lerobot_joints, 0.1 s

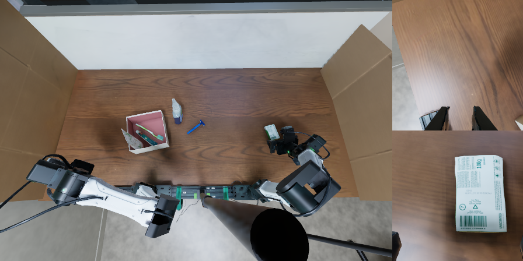R joints -48 86 37 -22 -35 -55, 258 -395 67, 60 17 -78, 23 -97 -4, 88. L joints 69 54 65 -66 0 0, 79 470 267, 19 53 -83, 94 -33 0, 19. Camera 28 31 907, 32 0 -95, -1 -100 0
{"right_j1.pos": -47.7, "right_j2.pos": 85.9, "right_j3.pos": 37.3, "right_j4.pos": -21.8, "right_j5.pos": -34.9, "right_j6.pos": -54.8, "right_grip.pos": 95, "left_j1.pos": 69.3, "left_j2.pos": 54.1, "left_j3.pos": 65.2, "left_j4.pos": -66.3, "left_j5.pos": 0.3, "left_j6.pos": -0.2, "left_grip.pos": 21}

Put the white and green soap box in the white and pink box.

{"right_j1.pos": -49.4, "right_j2.pos": 87.5, "right_j3.pos": 40.3, "right_j4.pos": -22.1, "right_j5.pos": -37.4, "right_j6.pos": -57.7, "right_grip.pos": 97, "left_j1.pos": 69.3, "left_j2.pos": 54.1, "left_j3.pos": 65.2, "left_j4.pos": -66.3, "left_j5.pos": 0.3, "left_j6.pos": -0.2, "left_grip.pos": 21}
